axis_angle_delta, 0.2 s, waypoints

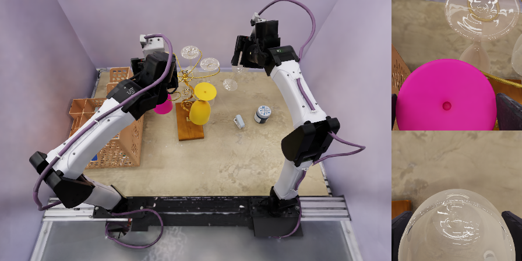R 512 -178 300, 80 15 -57, 5 -98 -18, 69. L 376 137 359, 92 16 -35, 17 -99 -1, 76. Camera -112 11 859, 48 -1 -88, 0 -100 0

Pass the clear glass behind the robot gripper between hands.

right position: -1.2 -0.1 1.0; rotation: 0.71 -0.23 0.66 1.3; gripper: 5.4
left position: -0.1 0.0 -0.4; rotation: -0.29 0.86 0.42 0.3; gripper: 6.0
